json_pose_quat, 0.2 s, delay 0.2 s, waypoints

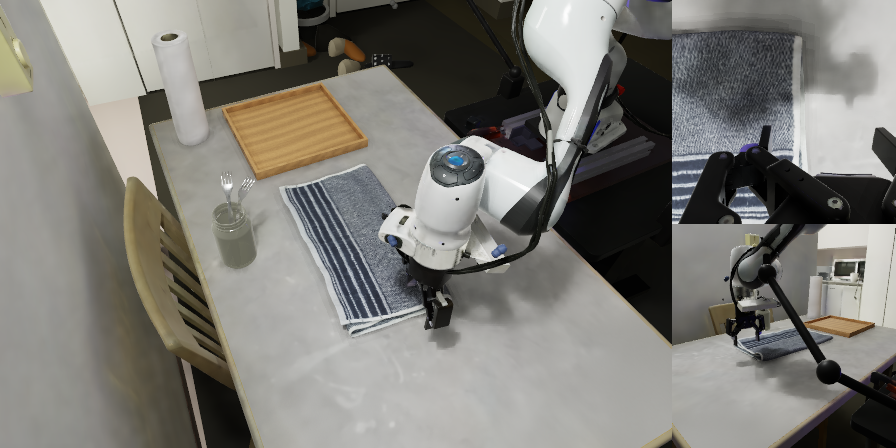R 628 288 59, 1 0 -100, 18 98 0, 88. Camera 964 632 803, -28 -60 -75, -90 43 0
{"arm": {"position": [0.628, 0.288, 0.059], "rotation": [0.003, 0.089, 0.996, 0.002], "gripper": 0.088}}

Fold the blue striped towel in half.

{"arm": {"position": [0.632, 0.284, 0.055], "rotation": [0.001, 0.087, 0.996, 0.002], "gripper": 0.080}}
